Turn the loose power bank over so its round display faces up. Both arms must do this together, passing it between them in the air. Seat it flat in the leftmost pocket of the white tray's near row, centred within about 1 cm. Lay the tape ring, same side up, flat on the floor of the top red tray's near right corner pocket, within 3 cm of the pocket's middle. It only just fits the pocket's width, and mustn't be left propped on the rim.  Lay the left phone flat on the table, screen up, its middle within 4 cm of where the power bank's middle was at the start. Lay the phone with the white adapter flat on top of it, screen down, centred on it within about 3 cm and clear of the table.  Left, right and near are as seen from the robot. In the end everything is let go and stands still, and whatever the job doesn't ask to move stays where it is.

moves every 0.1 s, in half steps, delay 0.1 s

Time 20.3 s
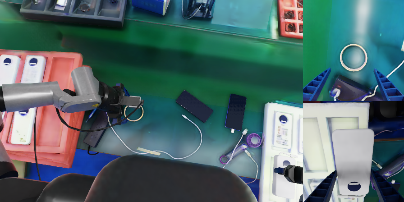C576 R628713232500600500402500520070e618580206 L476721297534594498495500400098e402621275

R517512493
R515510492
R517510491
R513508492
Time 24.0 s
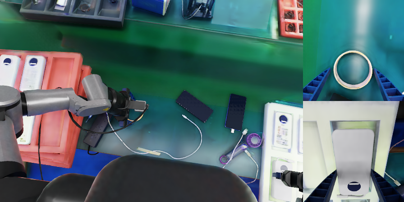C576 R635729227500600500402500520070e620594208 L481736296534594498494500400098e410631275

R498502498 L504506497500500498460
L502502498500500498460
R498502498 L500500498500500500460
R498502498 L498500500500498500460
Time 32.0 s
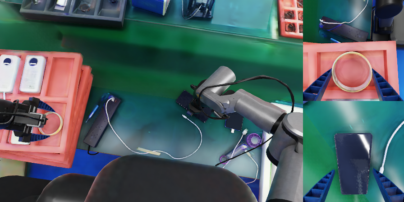C576 R551735303500600500438500421083e585628257 L409695277542591495489500401085e377579241

R502514498 L504510501503502510490
R502514500 L502510502503500510490
R502508500500500500460 L502508502503500506490
R500504498500502500460 L504506501
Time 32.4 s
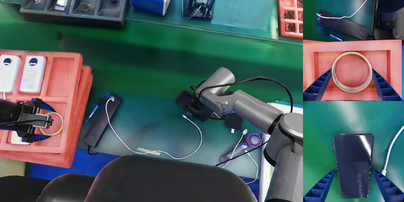C576 R551737303500600500438500421078e584629257 L409698277535594497489501401085e377578241

R502502498500500500460
R502502498500500500460
R500502498500500500460
hold
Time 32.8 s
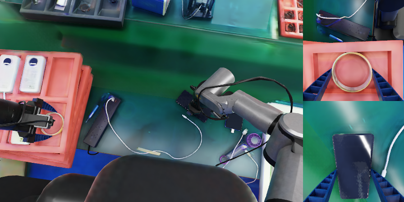C576 R551737303500600500438500422073e584629257 L409698278535594497489501401085e377579241

R500478498 L500500500500500502514
R500456498 L500500500500500502511
R490442500500506500490 L500500500500500500509
R477438497500514500490 L499500494
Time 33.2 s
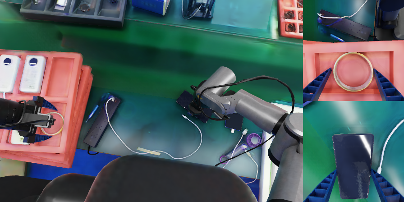C576 R550732302500600499437499422073e586627257 L409698278535594498489502401094e377578241

R458452490500524500490 L497474496
R450466488502530500490 L498448500
R445482482502528502490 L495432507
R443490483500528502490 L493426507
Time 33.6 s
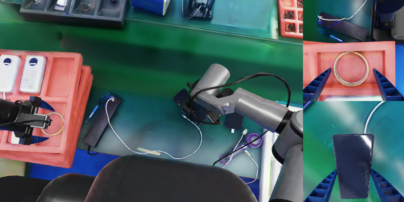C576 R545725300501600499425500434073e587624257 L409694277535594497489500401095e377576239

R457496486500520500490 L493442507
R451498485500522502490 L495456507
R444498480500532500490 L497460505
R434496476500534500490e466506517 L497472505
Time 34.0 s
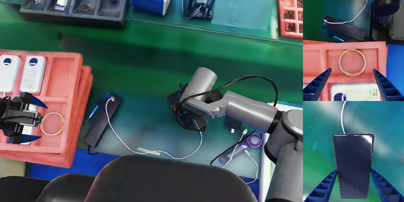C576 R534724296500600499412500453073e583627259 L408681277535594497489501401095e379568234

R434496476500532502490e465502520 L499490506
R438498479500532502490
R438500479500534500490
R442510479500534500490
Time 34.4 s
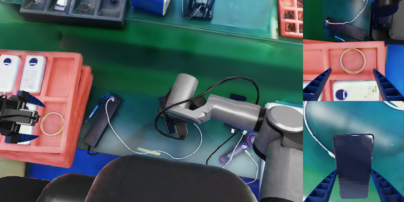C576 R523724292500600499403500475073e577628261 L408679277535594497489501401095e379567232

R449520484500534500490e459510510
R470528488500530500490e467504509
R481528495502524500490
R491526497500514498490
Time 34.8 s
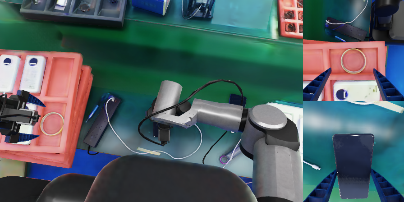C576 R513727288499600499400499499073e569631262 L408679278535594497489501401095e379567232

R491524495498506500490
R496520501
R498518500e491496505
R498514500e491494507
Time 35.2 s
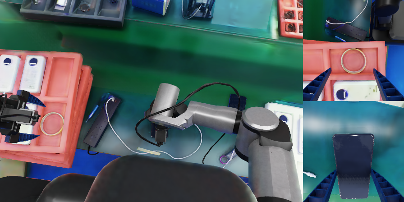C576 R511733287499600499400499507073e566634261 L408679278535594497489501401095e379567232

R501510504
R501510504
R500510502
R500510500
